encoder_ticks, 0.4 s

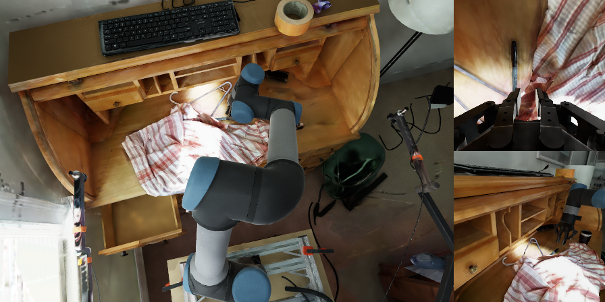R joints -207 -59 93 -118 -75 69, 644 -108 274, 4 28 -96, -99 13 -1, 21. Camera 153 36 1260, 32 -9 -94, -26 -96 0
-311,1372,3104,700,1198,2835,21

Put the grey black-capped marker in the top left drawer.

-320,1401,3072,711,1210,2850,21
